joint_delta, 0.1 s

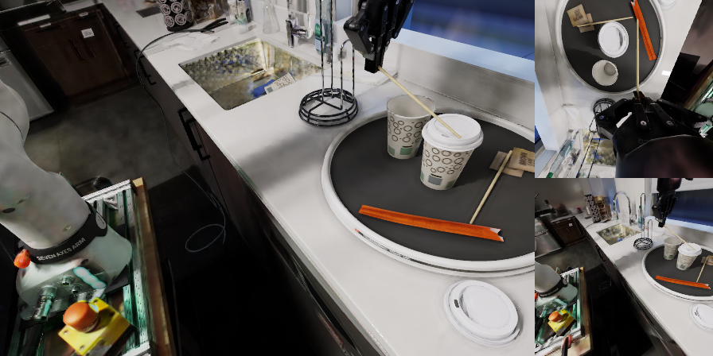R joints 2 8 -14 -105 6 113 -120, 592 -98 251, 1 7 -100, -96 -27 -3, 4. Camera 278 -488 473, 18 71 -68, 91 -38 -16

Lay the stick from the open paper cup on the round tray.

R503464498404444589478496
